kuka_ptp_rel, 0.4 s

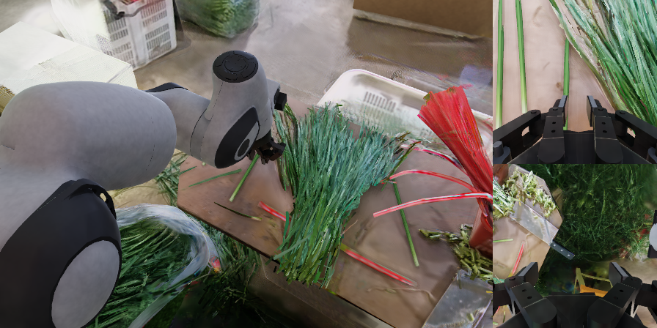R joints 1 -41 1 -154 0 113 46, 332 -297 310, 2 -1 -100, -100 -2 -2, 85. L joints -13 53 -6 -80 9 150 -52, 761 60 53, 29 -9 -95, -28 -96 0, 24. Camera 153 3 764, 63 9 -77, 13 -99 0

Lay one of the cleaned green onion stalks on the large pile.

L: PTP_REL {A1 0.86, A2 1.90, A3 0.02, A4 1.33, A5 -0.28, A6 0.63, A7 1.22}
L: GRIP(23.8)
